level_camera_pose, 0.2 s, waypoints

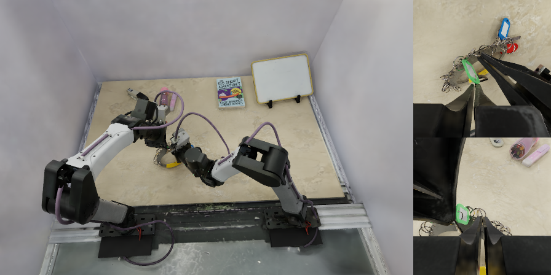R -145 790 444, -63 13 77, 77 -2 64, 2. L -174 762 425, 30 88 37, 95 -22 -23, 2. Camera 879, -1 86 52, 100 1 0
R464697361437513577577498564002 L457690356530588537595478477002

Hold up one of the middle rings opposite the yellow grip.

R463697361436511576576499565000 L455692357521595522597483482000
